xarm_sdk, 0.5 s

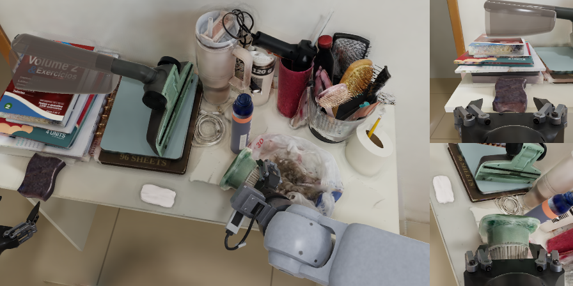R 525 -75 131, 66 28 -70, 74 -40 54, 70. L 415 420 54, 94 3 -34, 3 -100 0, 89. Camera 131 -71 965, 48 8 -87, 17 -99 0
right.set_servo_cartesian([525.0, -75.4, 131.1, 142.2, -28.1, 81.7])
right.set_gripper_position(666)
left.set_servo_cartesian([415.1, 419.6, 54.3, -179.9, -70.0, 1.8])
left.set_gripper_position(840)

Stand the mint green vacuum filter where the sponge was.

right.set_servo_cartesian([534.6, -191.9, 180.5, 136.0, 1.3, 102.7])
right.set_gripper_position(277)
left.set_servo_cartesian([415.0, 419.8, 54.2, -179.8, -70.1, 1.8])
left.set_gripper_position(846)
